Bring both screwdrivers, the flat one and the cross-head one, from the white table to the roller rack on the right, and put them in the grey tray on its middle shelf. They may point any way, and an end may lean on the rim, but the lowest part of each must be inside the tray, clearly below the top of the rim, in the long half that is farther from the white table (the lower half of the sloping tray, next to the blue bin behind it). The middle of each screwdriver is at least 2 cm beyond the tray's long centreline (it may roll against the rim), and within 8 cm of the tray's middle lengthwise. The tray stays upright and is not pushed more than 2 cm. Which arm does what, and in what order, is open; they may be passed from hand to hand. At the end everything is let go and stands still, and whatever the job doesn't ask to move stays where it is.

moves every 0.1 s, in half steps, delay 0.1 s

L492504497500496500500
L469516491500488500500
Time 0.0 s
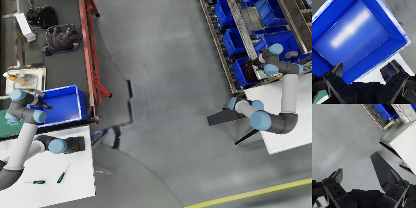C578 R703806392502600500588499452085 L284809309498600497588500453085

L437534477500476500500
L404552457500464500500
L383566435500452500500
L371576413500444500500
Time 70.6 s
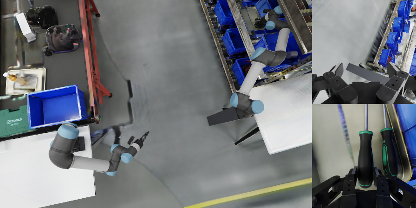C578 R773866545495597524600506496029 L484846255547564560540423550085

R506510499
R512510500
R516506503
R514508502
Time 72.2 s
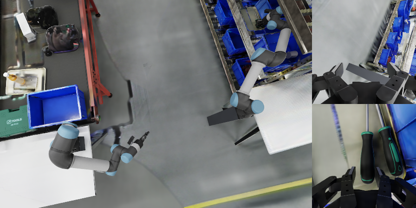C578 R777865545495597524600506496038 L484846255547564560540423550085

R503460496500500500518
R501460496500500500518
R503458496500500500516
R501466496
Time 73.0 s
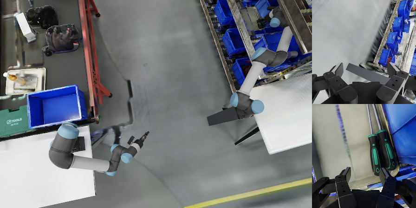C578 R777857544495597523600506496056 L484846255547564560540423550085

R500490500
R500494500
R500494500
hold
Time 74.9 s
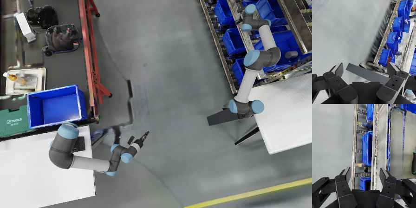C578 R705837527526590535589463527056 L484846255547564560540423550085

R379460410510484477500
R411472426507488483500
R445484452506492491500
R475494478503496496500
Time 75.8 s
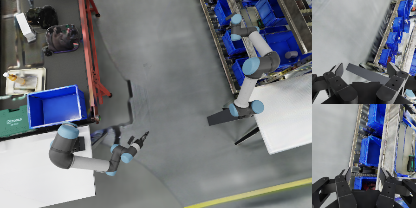C578 R687831513533584543581452532056 L484846255547564560540423550085

hold
hold
hold
hold
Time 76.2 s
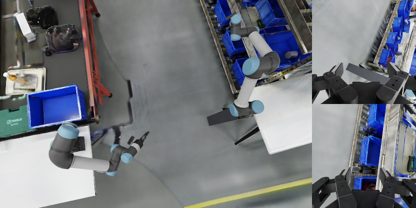C578 R687831513533584543581452532056 L484846255547564560540423550085

hold
hold
hold
hold
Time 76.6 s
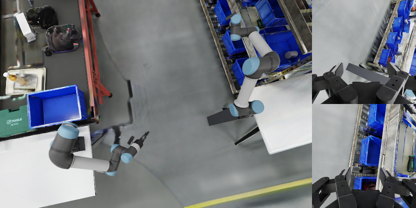C578 R687831513533584543581452532056 L484846255547564560540423550085

hold
hold
hold
hold
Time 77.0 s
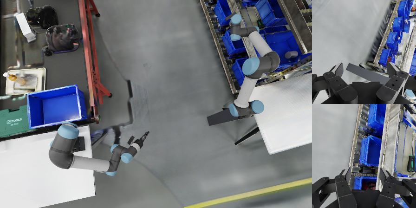C578 R687831513533584543581452532056 L484846255547564560540423550085

done
